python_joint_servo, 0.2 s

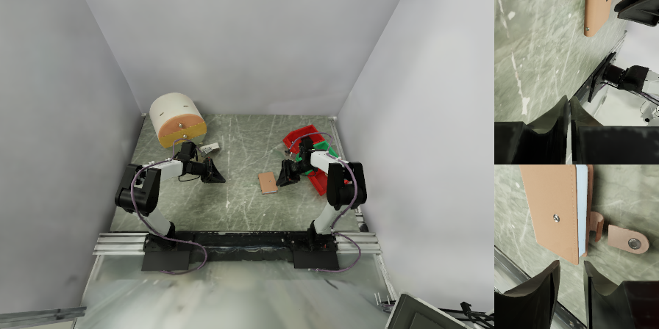R joints 4 100 56 -39 -38 0, 266 -181 48, 7 63 -77, 12 -78 -62, 23. L joints -13 96 46 -11 53 -36, 263 91 86, 12 -86 -50, 9 -49 87, 0. Camera -188 9 956, 52 -3 -85, -1 -100 3
right.servo_j([0.075, 1.746, 0.975, -0.688, -0.660, -0.003])
right.gripper.move(0.023)
left.servo_j([-0.225, 1.678, 0.797, -0.191, 0.925, -0.622])
left.gripper.move(0.000)

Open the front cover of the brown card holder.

right.servo_j([0.070, 1.755, 0.956, -0.676, -0.687, -0.005])
right.gripper.move(0.022)
